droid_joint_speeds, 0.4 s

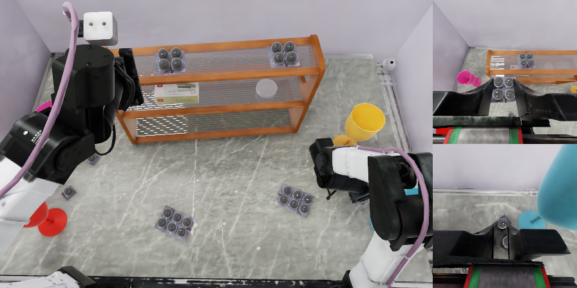R joints 6 112 52 -46 70 105, 273 -426 31, 1 -94 -33, -100 -1 2, 23. L joints -31 79 90 -37 -33 -13, 373 187 371, 93 8 -36, 9 -100 0, 50. Camera -4 -7 852, 44 1 -90, 2 -100 -1

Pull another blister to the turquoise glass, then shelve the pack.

[0.00, 0.00, 0.00, -0.02, 0.01, 0.01, 0.81, 0.15, 0.25, 0.17, 0.15, 0.16, 0.10, 0.50]
